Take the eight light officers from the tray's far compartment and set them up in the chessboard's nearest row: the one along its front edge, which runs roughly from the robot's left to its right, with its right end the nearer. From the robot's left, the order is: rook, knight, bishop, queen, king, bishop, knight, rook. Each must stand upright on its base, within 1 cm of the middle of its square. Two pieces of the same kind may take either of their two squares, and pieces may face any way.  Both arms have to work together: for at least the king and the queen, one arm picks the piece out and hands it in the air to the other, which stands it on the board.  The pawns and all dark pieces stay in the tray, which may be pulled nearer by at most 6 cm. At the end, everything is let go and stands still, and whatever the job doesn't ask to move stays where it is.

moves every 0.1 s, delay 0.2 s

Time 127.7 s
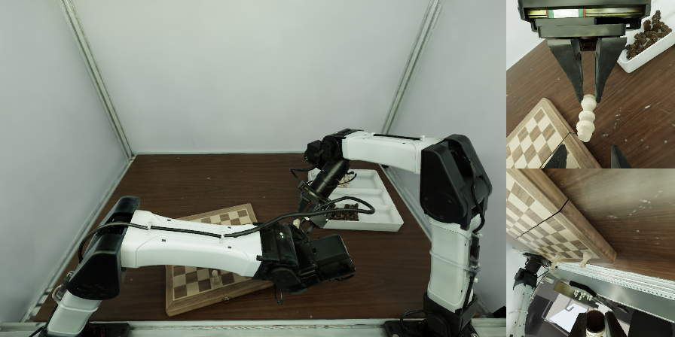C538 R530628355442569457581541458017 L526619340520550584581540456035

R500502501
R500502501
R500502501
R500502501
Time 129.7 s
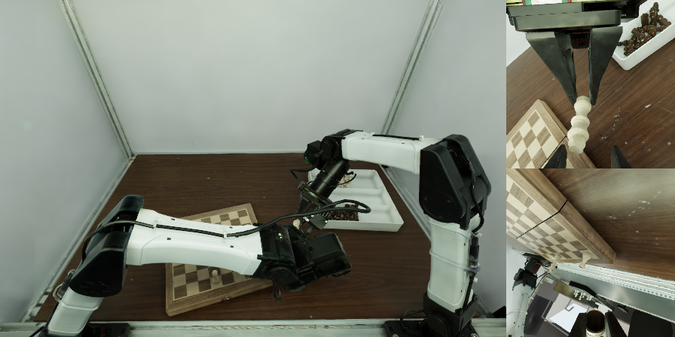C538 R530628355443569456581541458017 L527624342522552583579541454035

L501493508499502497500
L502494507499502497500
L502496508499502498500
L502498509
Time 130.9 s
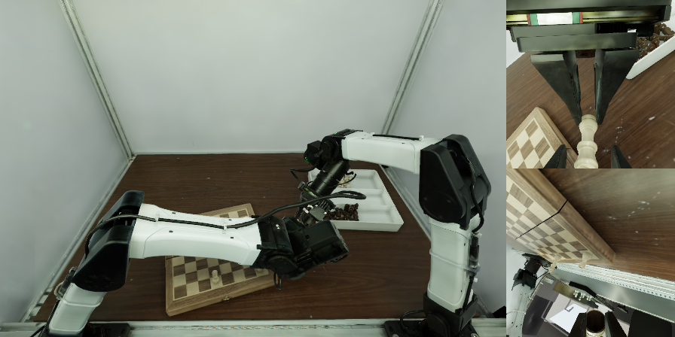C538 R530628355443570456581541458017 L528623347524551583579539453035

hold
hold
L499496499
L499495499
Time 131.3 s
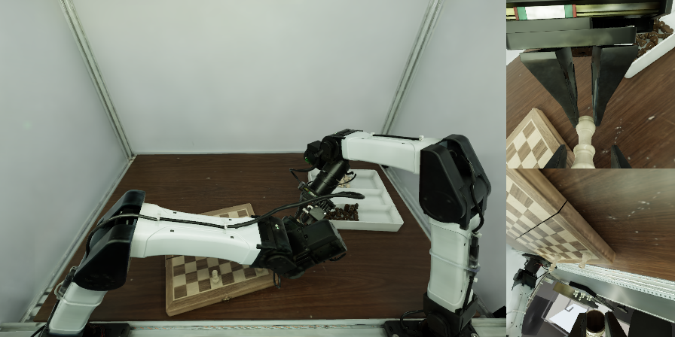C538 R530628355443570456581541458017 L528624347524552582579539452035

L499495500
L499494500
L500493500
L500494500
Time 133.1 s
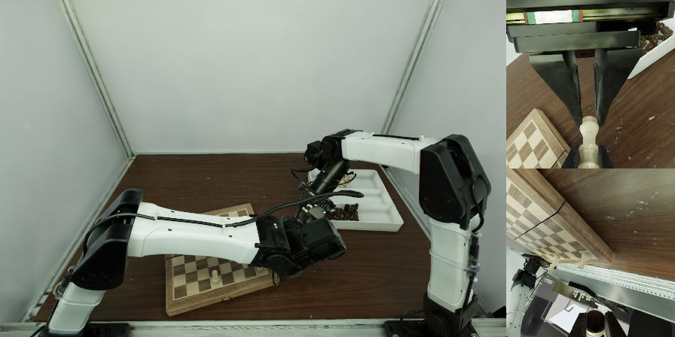C538 R530628355443570456582540458017 L528623347525552582579538452016

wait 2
R500499500500500501514
R500498501500500501511
R504494503501500501509 L500498497
R508491506 L497497494
R516488515504497500500 L491491488498501502490
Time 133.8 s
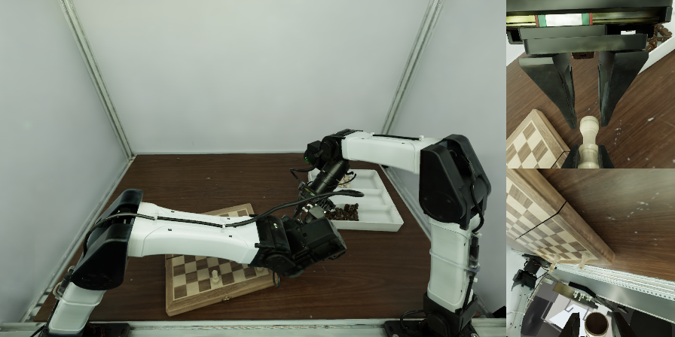C538 R530628355443570457581540458028 L528623347525551582579538452016

R522486523508495499500 L485484484495502504490
R530492531514492497500 L477483481490504508490
R536501532517489494500 L471486479485506511490
R530505522514489493500 L475493484486506511490
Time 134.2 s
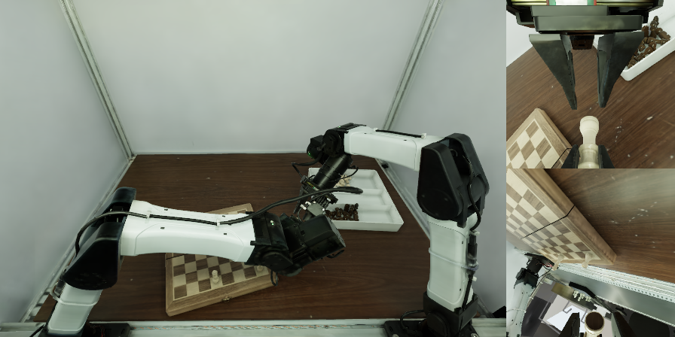C538 R533625360443571459581544461028 L527620346526553581579536451016

R530508525516488492500 L473501486484506512490
R532509527518487491500 L471507486481507513490
R529507525516488492500 L474510489483506512490
R532507530517488491500 L469511490482507513490
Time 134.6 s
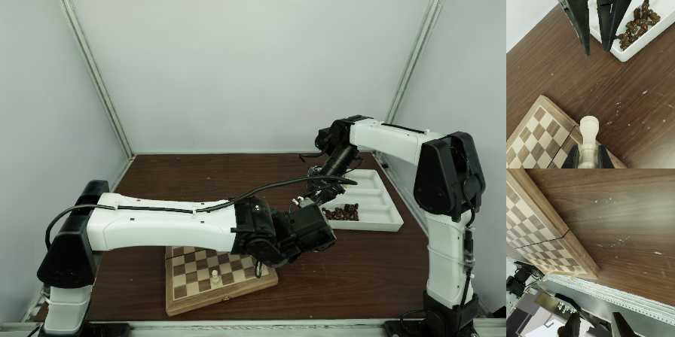C538 R540626368449579466586545474028 L520616341527564572573535442016

R534507533517486489500 L467512489481508514490
R529507528515487490500 L469514489483508514490
R532507531516487489500 L466517487482509516490
R535508531516486488500 L464520486481509517490
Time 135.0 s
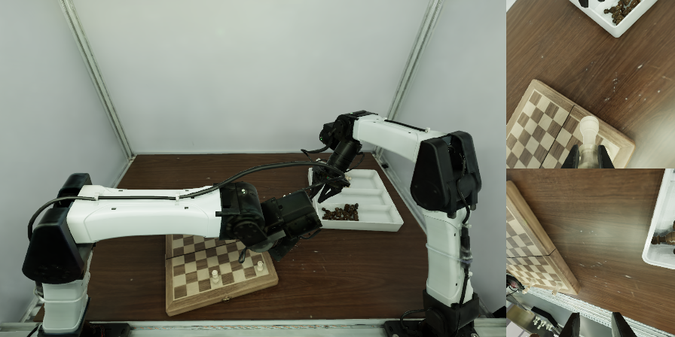C538 R547628377457586474590542489028 L514615338526576560569529433016

R531506529515487489500 L467520486482509516490
R534506533515486487500 L465519486481509516490
R535507535515486486500 L463518485480510517490
R531505532514487487500 L466516485482509516490
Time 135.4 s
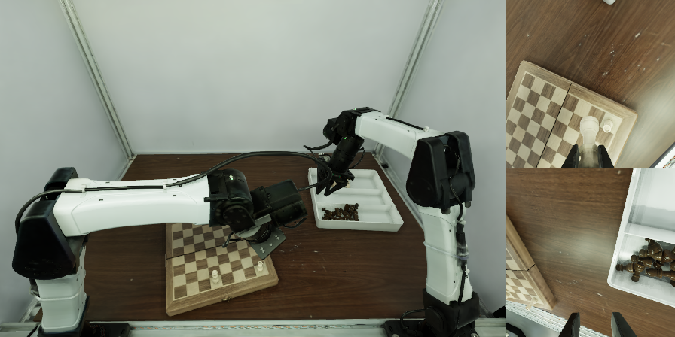C538 R554630385466592481594535503028 L507617336522586546562524425016

R535506533513486486500 L464517484481510516490
R537506534513485484500 L463518483480510516490
R533504533512487485500 L465517484481509515490
R536506534512486484500 L463519484480509515490
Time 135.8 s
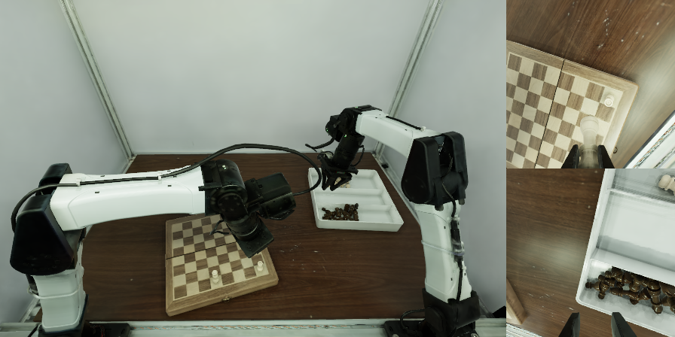C538 R561632394477597489595524517028 L500620334517594531555517418016

R538505535511486483500 L463523482480510515490
R535503534511487484500 L465522482481510514490
R537504536510487482500 L470525484483509513490
R537504534509487482500 L475525485485507511490
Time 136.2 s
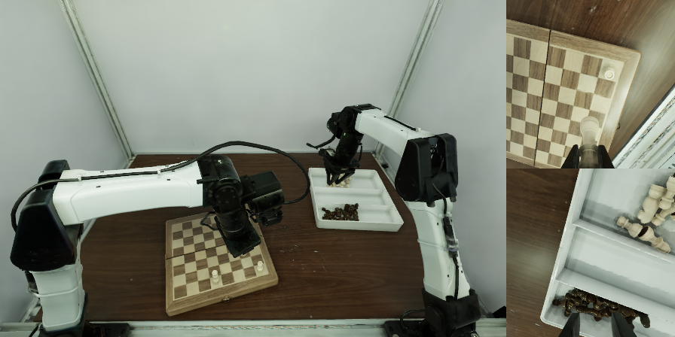C538 R568635403489599497595512530028 L492624332509598516549510413016

R535503534509487482500 L478526487487506510490
R529501522506491486500 L483519489490505508490
R527502517505492487500 L488516492493504505490
R523501516504493489500 L492515494494503504490
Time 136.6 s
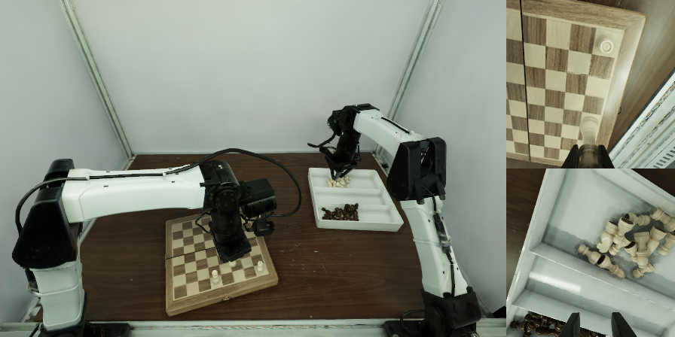C538 R575637413501600504591497540028 L486630329502600506544504410016

R522502519505494489500 L492516495495502504490
R521503519505495490500 L494514496495501504490
R520503516504496491500 L494513496495501503490
R518502514504497493500 L494511496495501504490
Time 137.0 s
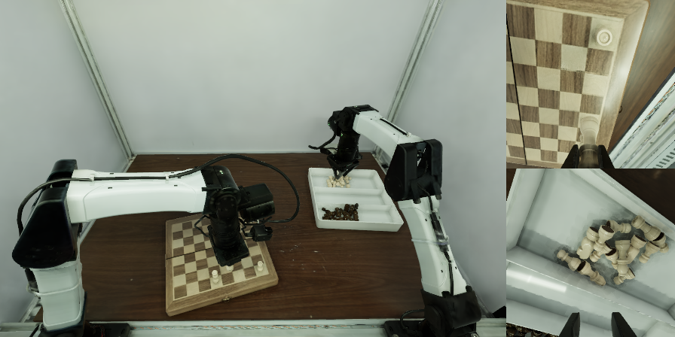C538 R579639416508600506588490546028 L485633329501600504542503409016

R515501514505498494500 L493511496495501504490
R514503512504498494500 L493509496496501504490
R513504511504499495500 L492509496496501504490
R513505508503499495500 L492509496496501505490
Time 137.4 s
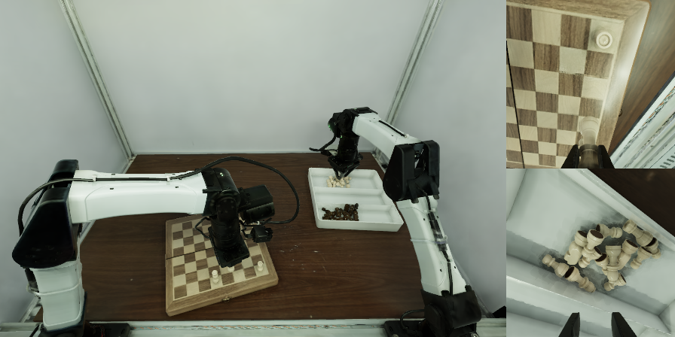C538 R581641418511599507587487548028 L486634329502600504542502409016

R513506506502499495500 L492507496496501505490
R513503505501499495500 L492507496496501505490
R512500505502499495500 L492506496496501504490
R512499505502500495500 L492506496496501504490
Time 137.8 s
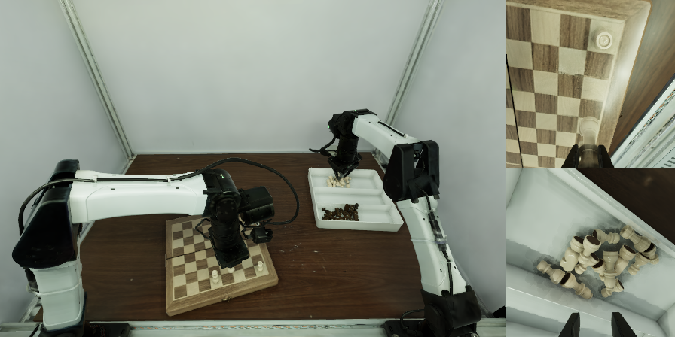C538 R581642419511599509587486548028 L486635329502600504542502409016

R511499505502500496500 L493506496496501504490
R510499504501500496500 L494506496497501504490
R507499503 L495505497498501504490
R503500502 L497505498498501503490
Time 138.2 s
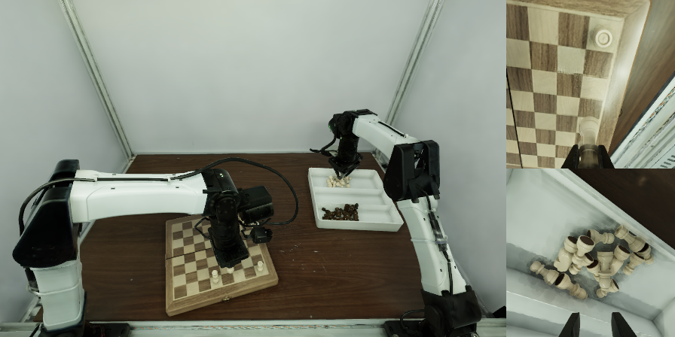C538 R583642419513599509586484548028 L485635328502600502542501409016

L499505499
R498497501 L500503500
R498496501
R498497500 L501499501
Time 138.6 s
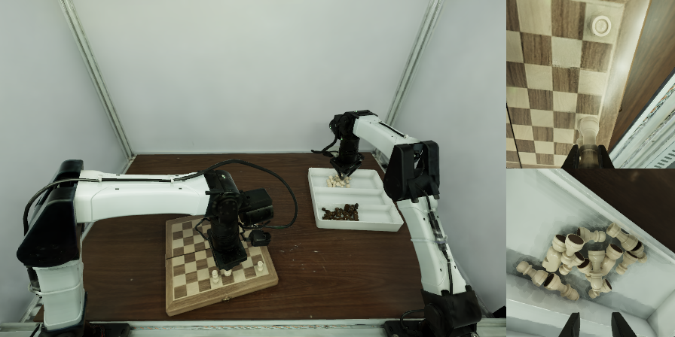C538 R584643420516598509586482548028 L484636328499600500541500409016

R499499498 L501499501
R499502497 L501499501
R499502497 L501499501
R499502497
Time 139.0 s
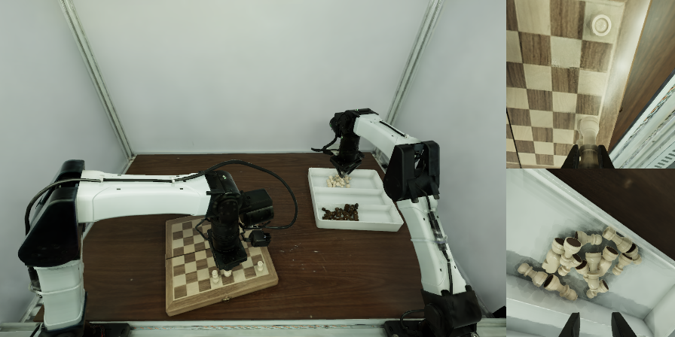C538 R584642421516598511586481548028 L484637328498600499541500409016

R500502498
R500502498
R500502499
R499502499
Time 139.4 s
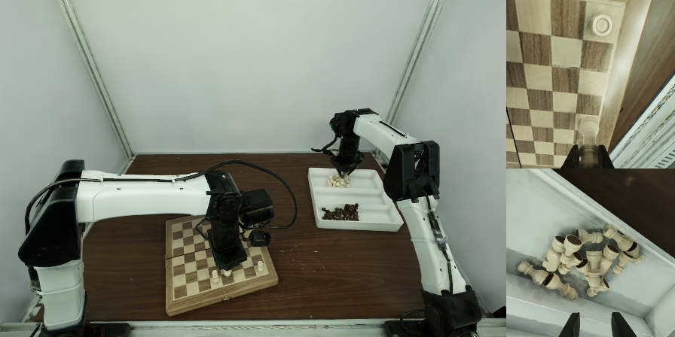C538 R584642420516598510586481548028 L484637328498600499541500409016

R500502499
R499502499
R500502499
R500502499
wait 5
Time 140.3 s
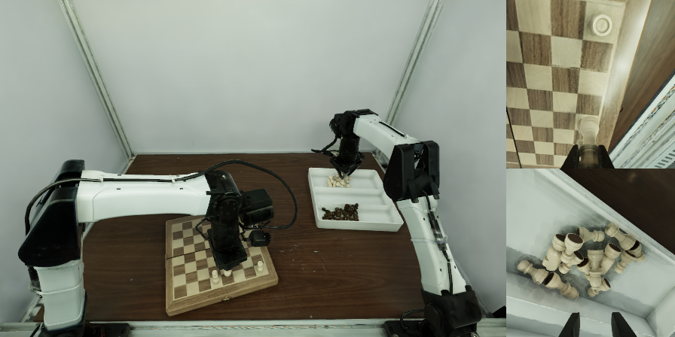C538 R584642420516598509586482548028 L484637328498600499541500409016

R499501501 L500501500
R500502502 L499502500
R501506503 L499507500501500499490
R502508504 L497512500
R502511505 L498516500
R502512505 L500515501
R503513506 L502512502502500498490
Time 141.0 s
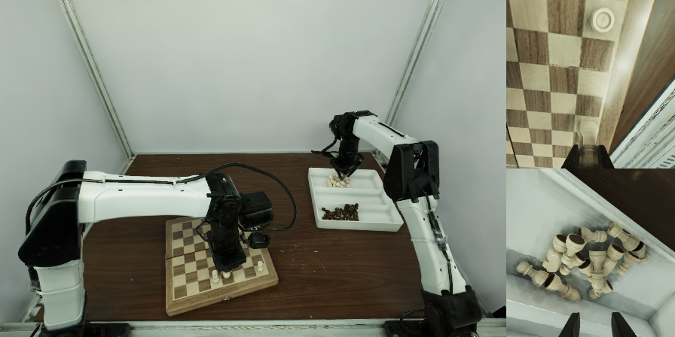C538 R584644420516598509586482548028 L483639327497600499541500409016

R503514506 L502511502
R504513507 L502508502
R504511508 L501506502
R504509507 L501505501
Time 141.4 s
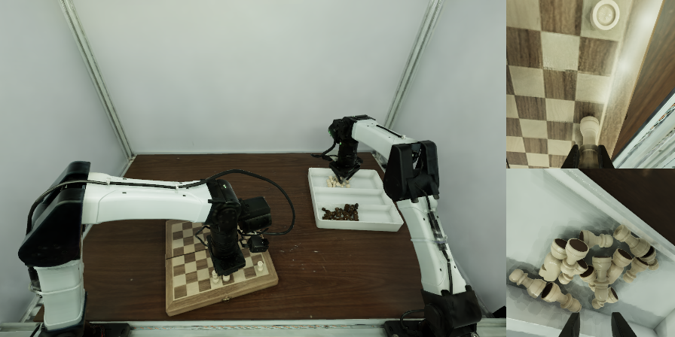C538 R585648420516598508586482548028 L483642327498600499541500409016

R504509506 L499505501
R503509505 L499504501
R503509505 L499504501
R503507505 L499503500
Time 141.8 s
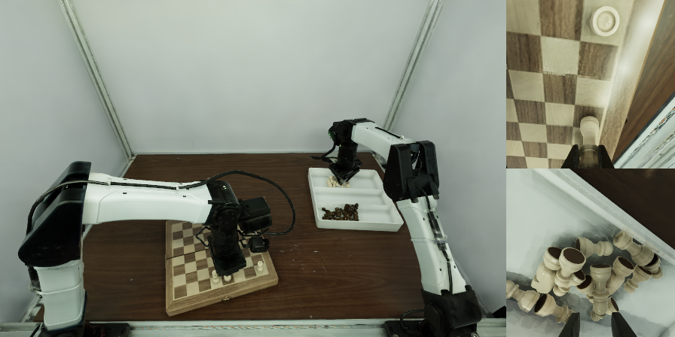C538 R585651421516598509586482548028 L483643327499600500541500409016

R503506505
R503505504
R503503504
R503502504
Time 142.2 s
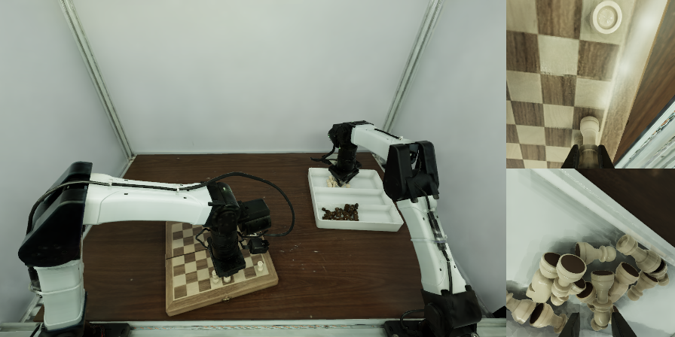C538 R585653421516598509586482548028 L483644327499600500541500409016

R503502503
R503502503
R502501502
hold
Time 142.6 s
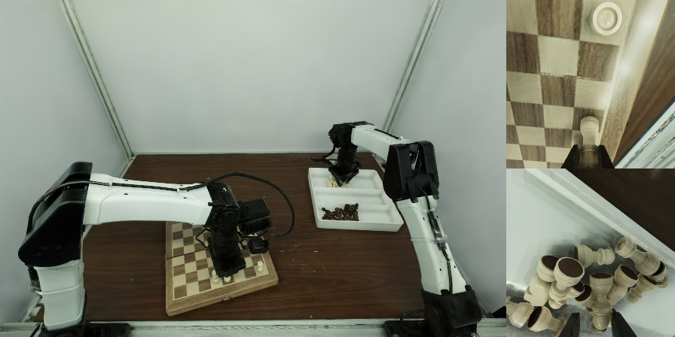C538 R586653422515598509586482548028 L483644327499600500541500409016

hold
hold
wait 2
R500499500501500500479 L500499500500499500514
R500499500501500500479 L500499500500499500511
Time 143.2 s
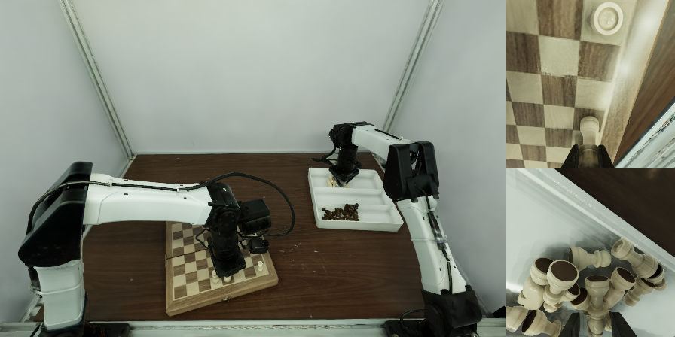C538 R586654422515598510586482548028 L483644327499600500541500409016

R500499500501500500488 L500499500500499500509
hold
hold
hold
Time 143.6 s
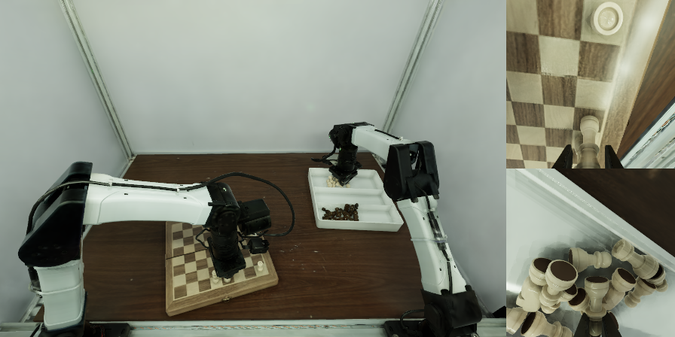C538 R586654422515598510586482548011 L483644327499600500541500409026

hold
hold
L500498500
L500497500
R500496500 L500491500
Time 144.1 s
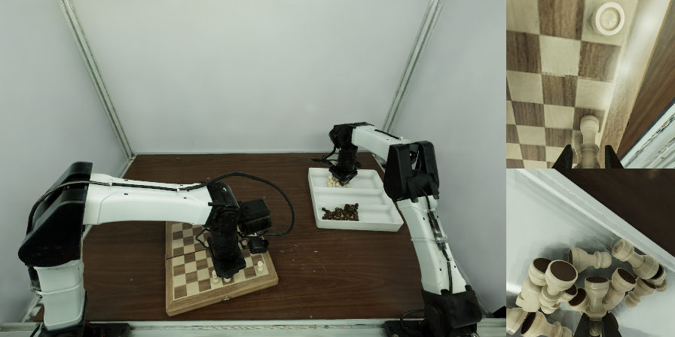C538 R586654422515598510586482548011 L483644327499600500542500409026

R500493500 L501486501
R500487500 L502476501
R500481500 L503466502
R500474500 L503465501
R501468501 L500468500
R505465501502500503490 L498477499
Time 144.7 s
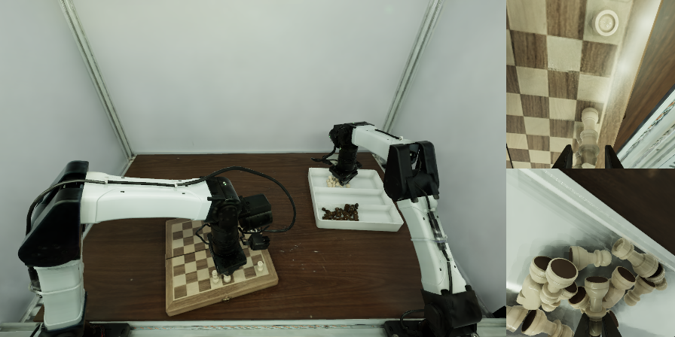C538 R586653422515598510586482548011 L484639328499600500542500409026

R509466498501500504490 L498485499
R518472497502501507490 L499490500
R525471499505501510490 L500492500
R529474502509501514490 L502492501
